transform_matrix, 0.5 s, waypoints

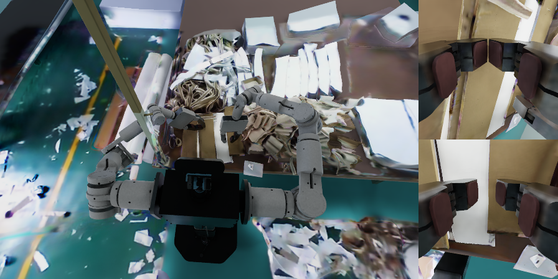R 510 -128 41, -2 8 -100, 12 -99 -8, 38. L 622 53 31, 22 -61 -76, 26 -71 65, 15. Camera -199 -45 1393, 46 3 -88, 6 -100 0
right matrix: 0.993 0.118 -0.016 0.510 0.119 -0.990 0.082 -0.128 -0.006 -0.083 -0.996 0.041; gripper: 0.038
left matrix: 0.939 0.263 0.221 0.622 0.343 -0.712 -0.613 0.053 -0.004 0.652 -0.759 0.031; gripper: 0.015

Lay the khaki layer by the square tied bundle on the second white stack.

right matrix: 0.993 0.114 -0.019 0.510 0.115 -0.990 0.082 -0.131 -0.010 -0.083 -0.996 0.036; gripper: 0.037
left matrix: 0.939 0.262 0.221 0.622 0.343 -0.711 -0.613 0.053 -0.003 0.652 -0.758 0.031
